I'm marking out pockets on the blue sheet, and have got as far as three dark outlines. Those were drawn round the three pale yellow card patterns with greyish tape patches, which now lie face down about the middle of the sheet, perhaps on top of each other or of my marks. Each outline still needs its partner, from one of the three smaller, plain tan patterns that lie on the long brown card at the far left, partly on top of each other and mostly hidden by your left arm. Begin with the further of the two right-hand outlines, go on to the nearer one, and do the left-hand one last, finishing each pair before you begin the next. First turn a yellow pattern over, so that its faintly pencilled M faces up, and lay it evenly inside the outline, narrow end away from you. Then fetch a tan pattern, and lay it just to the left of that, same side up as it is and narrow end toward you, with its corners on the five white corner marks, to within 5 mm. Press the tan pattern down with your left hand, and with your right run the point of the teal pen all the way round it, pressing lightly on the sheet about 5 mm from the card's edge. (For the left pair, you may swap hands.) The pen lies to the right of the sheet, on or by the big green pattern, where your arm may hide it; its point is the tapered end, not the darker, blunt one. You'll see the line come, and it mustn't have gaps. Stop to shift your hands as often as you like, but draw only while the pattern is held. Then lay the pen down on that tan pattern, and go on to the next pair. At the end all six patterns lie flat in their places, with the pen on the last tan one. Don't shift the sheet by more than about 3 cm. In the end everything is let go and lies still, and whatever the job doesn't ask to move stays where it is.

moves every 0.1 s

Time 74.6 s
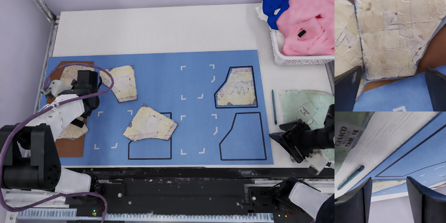C571 R582705297466593512424480438048 L406712319433571521532502595088

R503509492499500496500 L501508491497500499500
R504509493499500496500 L501508492497500498500
R504508495499500496500 L502508492497500498500
R505505497500500496500 L502508492497500498500
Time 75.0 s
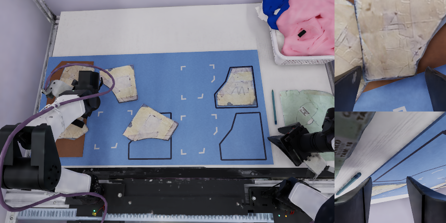C571 R581706295466593511424479439048 L406712319432570522532502595088

R505504499500499496500 L502508492497500498500
R506503499500499496500 L501508492497500498500
R506503499500499496500 L502508492497500498500
R505503499500499496500 L502508492497500498500
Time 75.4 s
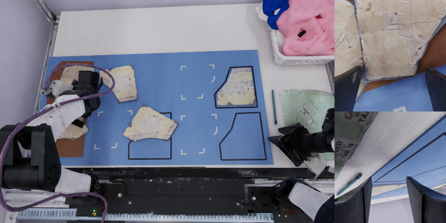C571 R582707295467594512423480439048 L406712319432570522532502595088

R504502499500499496500 L502508492497500498500
R503501499 L501508492497500498500
L501508492497500498500
L502508492497500498500
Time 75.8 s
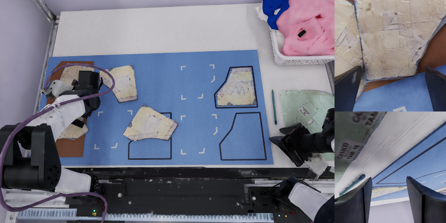C571 R583707295470595512423483439048 L406712319432570522532502595088

L502508492497500498500
L502508492497500498500
L501508492497500498500
R500491509501498501500 L501504492497500498500
R502482518501497502500 L501500492497500498500
R504483531502495503500 L501497492497500498500
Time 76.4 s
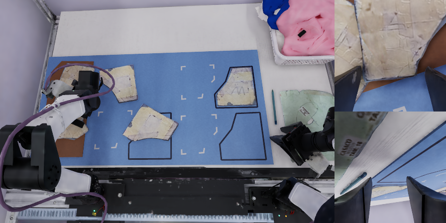C571 R584705297470595512423483438048 L406712319432570522532502595088

R506487538503495503500 L501494493
R503495535502495504500 L501491493498500499500
R501497531503495504500 L501489494
R501494526504497503500 L501489495
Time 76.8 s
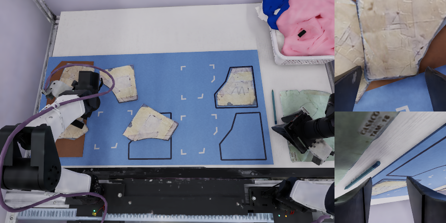C571 R586705305468594509426481435048 L406711317432571520532504595088

R501497523505497503500 L500490497
R500500519505498503500 L500490501
R499503518504498503500 L500490501
R499502518504498503500 L500491502502499499500
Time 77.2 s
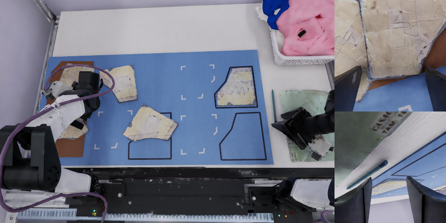C571 R586707308467594510428481434048 L406712317432571519532505595088

R499501518504498502500 L500491502
R500501518504498502500 L500491502
R500501518505499502500 L500492502
R501499517505499502500 L500492502
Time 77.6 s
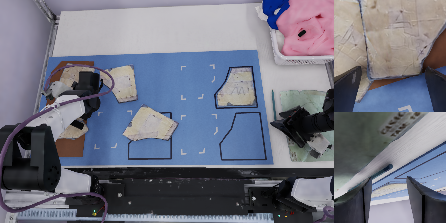C571 R586709310467594510428482433048 L406712316432571519532505595088

R500497515504499502500 L500492502
R499496512503499503500 L500492503
R498495511503499503500 L500494503
R498495511503499503500 L500498502
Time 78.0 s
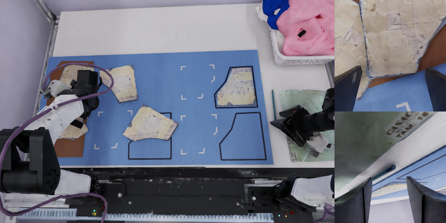C571 R586710311466594511429482432048 L406709317432571521532503595088

R498494511503500502500
R499495509503500502500 L500502499
R499497506
R499499502 L499502499
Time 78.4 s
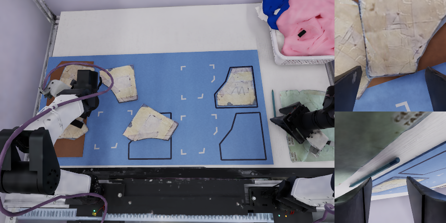C571 R586708313465593513429483431048 L407709317433571521532502595088

hold
hold
hold
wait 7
R500504500499500500491 L500505498
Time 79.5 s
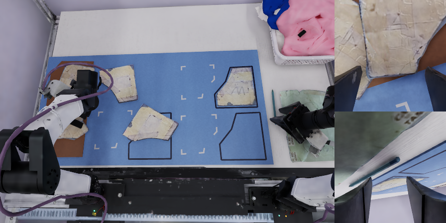C571 R586708313464592514429483431046 L406709317433571521532502595088

R500508500499500500491 L500508497
R500509500499500500493 L500509497
R499510500 L500512495
R499510498 L500513495498500500500
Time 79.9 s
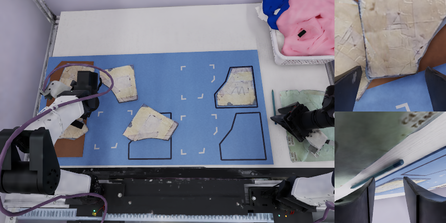C571 R586710314465592514429483431039 L406710317433571521532502595088

R498511497 L501514494
R498511496 L501512495
R497511494 L501509496
R496510493 L501507496
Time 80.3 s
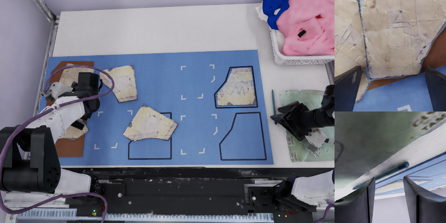C571 R587711315465592515429485431039 L406712317433571521532502595088

R496509492 L500507497
R496508492 L501507497
R496507492497500501500 L501507496
R496507491497500501500 L500506496
R496507491497500501500 L501506497
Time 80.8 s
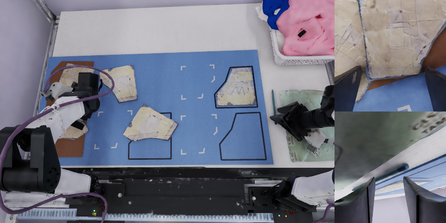C571 R586712315465592515430484431039 L406712317433571521532502595088

R497506493497500501500 L500506497
R498504496 L501506497
R499502498 L501506496
R500501498 L501506497
R499501498 L501506497
R500501498499501500494 L500506497498501499494
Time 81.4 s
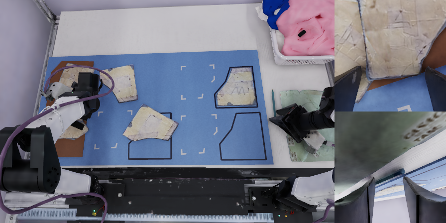C571 R586713314464592514430483431038 L406712317433571521532502595088

R500501498499501500494 L501506497498501499494
R500501499499500500489 L501506497498500499494
R500501499499500500489 L501507496498500499489
R500501499499500500489 L501507496498500499489
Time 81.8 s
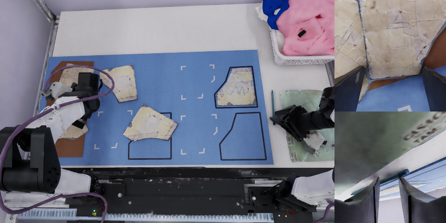C571 R586713314464592514430483431024 L406712317433571521532503595079

R500500499500500500489 L501507496498500499489
R500501499499500500489 L501507496498500499489
R501501499499500499489 L501507496498500499494
R501501499499500499491 L501507496498500499494
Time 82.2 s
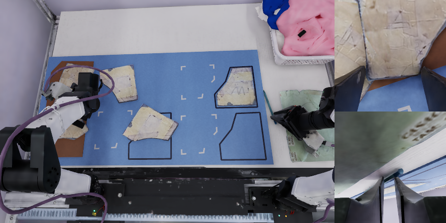C571 R585713314463592514430482431013 L406712317433571521532503595078

R501501499499500499492 L501507496498500499494
R501501499500500499493 L501507496498500499504
R501501499500499499495 L501507496
R501501499500499499495 L501507496
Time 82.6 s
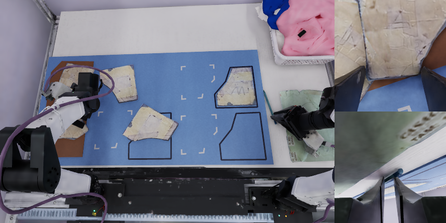C571 R585713314463592514429482432012 L406712317433571521532503595078

R501501499500499499504 L501507496
L501507496
L501507496
L501507496
L501507496
L501507496
L501507496
L501507496
R501491499 L498495502503499501500
R501480499 L495483507508498503500
